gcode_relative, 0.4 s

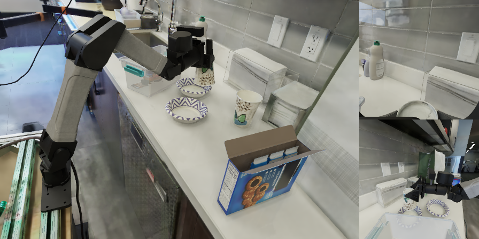R 560 251 158, 81 58 8, 57 -82 11, 63. Camera 111 -522 463, 35 75 -56, 92 -37 9

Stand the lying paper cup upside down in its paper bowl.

G91 G1 X-5.6 Y4.6 Z-16.0 A1.0 B1.4 C0.7 S62.4
